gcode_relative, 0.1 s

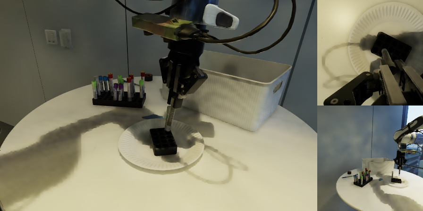R 375 -220 140, -8 10 -99, 52 85 5, 17. Camera -57 -355 346, 83 34 -44, 39 -92 3

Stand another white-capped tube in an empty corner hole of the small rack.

G91 G1 X0.1 Y-0.3 Z-3.4 A0.0 B0.0 C0.0 S0.1
